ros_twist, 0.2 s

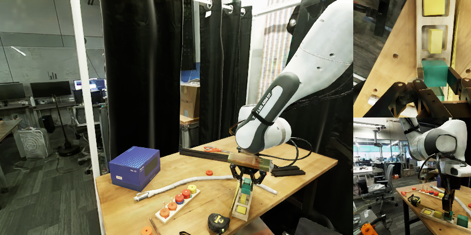R 390 -147 50, -1 1 -100, 96 28 -1, 34. Camera 137 472 527, 70 -66 -27, -70 -72 -5

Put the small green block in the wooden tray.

twist: {linear: {x: 0.000, y: 0.001, z: 0.002}, angular: {x: 0.00, y: 0.00, z: 0.00}}
gripper: {position: 0.000}
